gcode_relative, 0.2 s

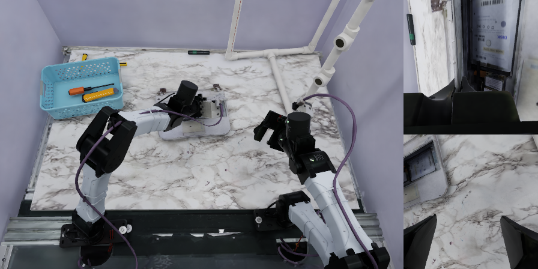R 242 -267 157, 82 2 -57, -21 -92 -34, 88. L 442 -34 69, 62 -51 -60, -71 -5 -70, 4. Camera -190 24 964, 48 -8 -87, -9 -100 4

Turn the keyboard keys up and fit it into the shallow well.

T2 G91 G1 X-0.5 Y1.4 Z3.4 A0.2 B0.1 C-0.4 S19.1
